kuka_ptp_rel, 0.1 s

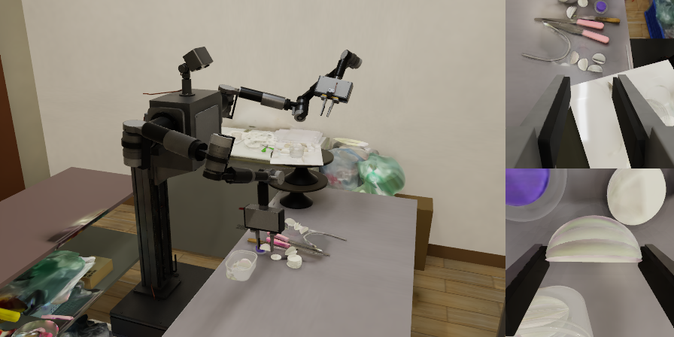R joints -5 71 -17 -93 79 74 -4, 426 -213 52, 7 -6 -100, 99 -14 8, 50. L joints -166 -72 119 -66 94 -118 -135, 539 264 488, -16 -57 -80, -99 7 14, 22. Camera 910 -1675 941, -32 88 -34, 94 34 0

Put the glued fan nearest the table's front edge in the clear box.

R: PTP_REL {A1 2.50, A2 -4.31, A3 -2.93, A4 -3.06, A5 1.89, A6 -2.22, A7 -4.25}
R: GRIP(46.8)
L: GRIP(22.4)
